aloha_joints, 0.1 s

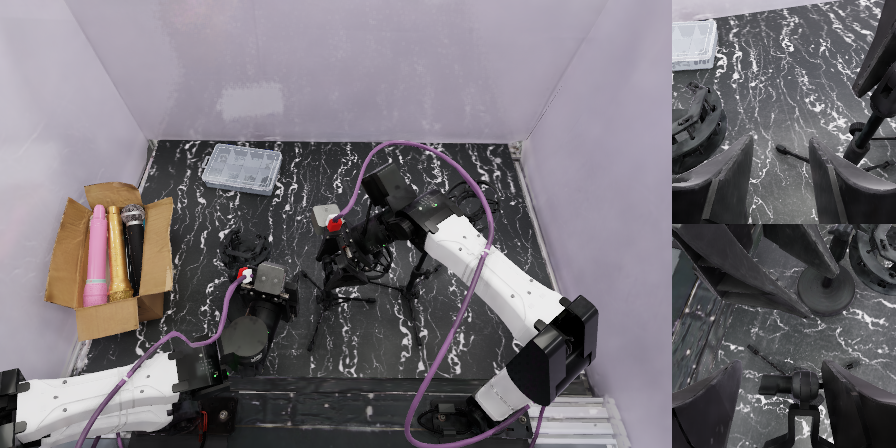R joints 36 94 88 -52 -58 -50, 222 21 245, -28 85 -45, 96 29 -5, 60. L joints -70 51 29 14 -56 -6, 224 99 221, 97 -23 -9, -23 -97 -2, 42. Camera -82 4 899, 53 0 -85, 1 -100 1
[-1.220, 0.897, 0.501, 0.241, -0.980, -0.109, 0.49, 0.631, 1.638, 1.543, -0.904, -1.019, -0.875, 0.69]

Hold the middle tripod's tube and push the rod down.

[-1.095, 0.871, 0.650, -0.073, -0.907, -0.205, 0.49, 0.617, 1.631, 1.680, -0.968, -1.032, -0.899, 0.70]
